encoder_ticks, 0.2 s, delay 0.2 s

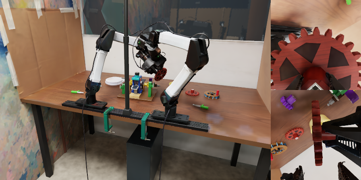R joints 65 56 64 -78 40 -84, 176 -134 272, 69 -5 -72, 47 78 40, 31. L joints -40 108 91 -52 52 -88, 238 -119 214, -33 -74 -58, 71 -60 37, 24. Camera -982 -405 575, 88 32 -36, 34 -94 0
2782,2689,2779,1158,2503,1093,31,1596,3279,3081,1451,2641,1043,24

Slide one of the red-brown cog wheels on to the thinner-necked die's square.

2776,2696,2774,1157,2510,1090,31,1596,3281,3079,1456,2651,1044,0
